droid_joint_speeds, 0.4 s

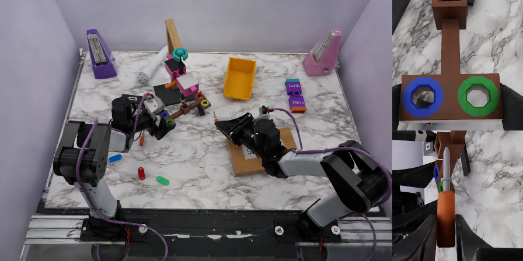R joints 36 88 27 47 2 73, 320 -34 118, 80 55 -26, -4 -38 -93, 13. L joints -5 99 34 44 48 19, 375 153 65, 54 -80 -27, -84 -55 -4, 70. Camera -175 60 936, 50 -1 -87, 0 -100 1

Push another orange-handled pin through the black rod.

[0.01, 0.28, 0.06, 0.26, -0.01, 0.02, 1.00, 0.03, 0.07, 0.09, -0.05, 0.02, 0.04, 0.31]
